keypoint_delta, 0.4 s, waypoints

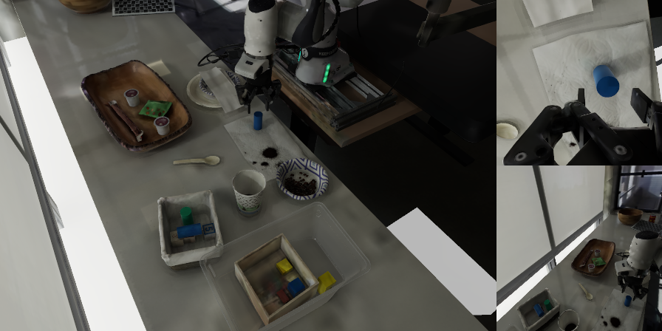R 29 782 913, -1 100 -2, 97 1 23, 57. Camera 871, 0 76 65, 100 0 0

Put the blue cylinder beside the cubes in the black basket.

R499538500507502504498499503
